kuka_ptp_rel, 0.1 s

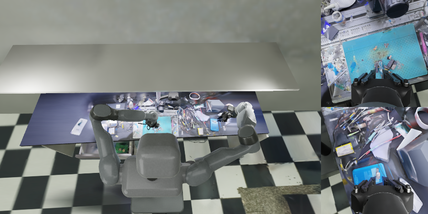R joints 62 27 -137 58 57 12 -65, 467 -559 56, 11 31 -95, 94 -35 -1, 20. L joints -42 -71 94 -103 -166 20 -56, 408 10 44, 13 -2 -99, -25 -97 -1, 21. Camera -81 -47 1355, 47 0 -88, -1 -100 -1

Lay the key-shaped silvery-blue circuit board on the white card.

L: PTP_REL {A1 -0.03, A2 0.02, A3 0.02, A4 0.02, A5 0.12, A6 0.14, A7 0.02}
L: GRIP(19.5)
